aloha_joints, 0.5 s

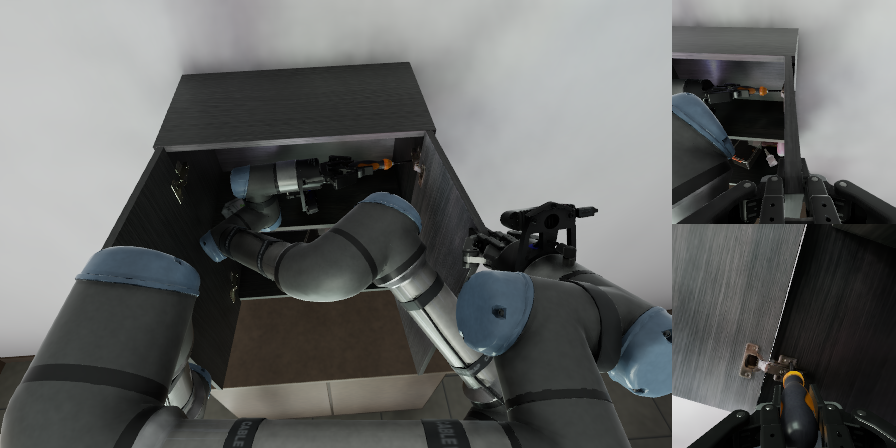R joints -46 -146 -63 26 -41 165, 608 -155 563, 5 -100 2, 96 5 -28, 31. L joints -5 -75 71 -70 -33 -109, 308 -305 670, 85 8 -53, 9 -100 0, 17. Camera -44 -53 1156, 63 -2 -78, -6 -100 -3
[-0.085, -1.311, 1.246, -1.225, -0.584, -1.909, 0.19, -0.798, -2.541, -1.099, 0.460, -0.719, 2.883, 0.35]

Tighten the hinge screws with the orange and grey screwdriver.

[-0.085, -1.311, 1.246, -1.225, -0.584, -1.909, 0.05, -0.804, -2.546, -1.088, 0.462, -0.717, 3.527, 0.15]
